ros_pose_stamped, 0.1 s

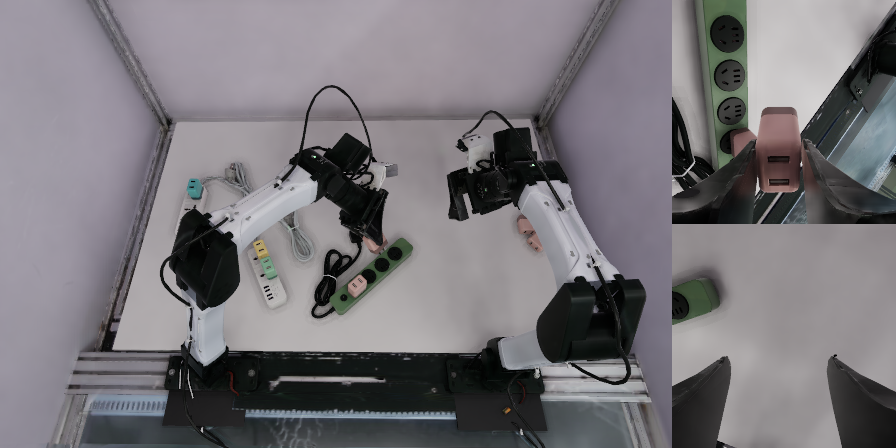R 330 -255 175, 46 27 -84, 40 -91 -7, 66. L 261 -49 166, -9 -65 -76, -57 -59 57, 26. Camera -152 10 945, 49 3 -87, 1 -100 -3
right_pose: {position: {x: 0.3301, y: -0.2553, z: 0.1746}, orientation: {x: -0.942, y: -0.188, z: -0.265, w: 0.090}}
right_gripper: {position: 0.0656}
left_pose: {position: {x: 0.2606, y: -0.0489, z: 0.1662}, orientation: {x: 0.890, y: -0.294, z: 0.063, w: 0.342}}
left_gripper: {position: 0.0261}

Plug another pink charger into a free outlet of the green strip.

right_pose: {position: {x: 0.3359, y: -0.2853, z: 0.1641}, orientation: {x: -0.955, y: -0.170, z: -0.228, w: 0.084}}
right_gripper: {position: 0.0659}
left_pose: {position: {x: 0.2543, y: -0.0490, z: 0.1594}, orientation: {x: 0.898, y: -0.314, z: 0.085, w: 0.298}}
left_gripper: {position: 0.0000}
